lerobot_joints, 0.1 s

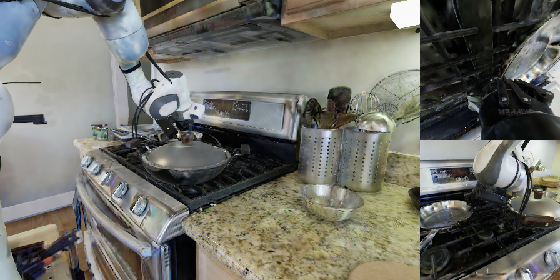R joints 28 33 4 -108 31 174 9, 661 373 65, 42 36 -83, 5 91 42, 4. Camera 93 -455 297, 62 75 -21, 77 -64 0
{"j1.pos": 27.8, "j2.pos": 32.8, "j3.pos": 3.9, "j4.pos": -108.2, "j5.pos": 30.6, "j6.pos": 174.0, "j7.pos": 9.4, "grip.pos": 4}

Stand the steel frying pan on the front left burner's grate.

{"j1.pos": 29.2, "j2.pos": 29.5, "j3.pos": 1.9, "j4.pos": -108.9, "j5.pos": 29.7, "j6.pos": 171.3, "j7.pos": 10.9, "grip.pos": 0}
